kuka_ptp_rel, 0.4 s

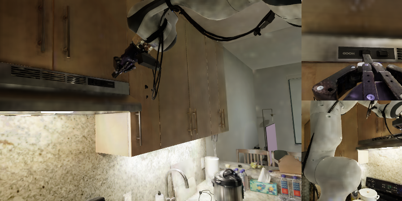R joints 19 -3 -22 -97 27 146 -33, 723 -1 975, 80 23 -56, -28 96 0, 0. Camera 12 418 785, 75 -66 9, -66 -75 -4

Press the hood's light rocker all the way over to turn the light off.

PTP_REL {A1 0.05, A2 1.85, A3 -0.10, A4 0.64, A5 2.47, A6 0.65, A7 -2.03}
GRIP(0.0)
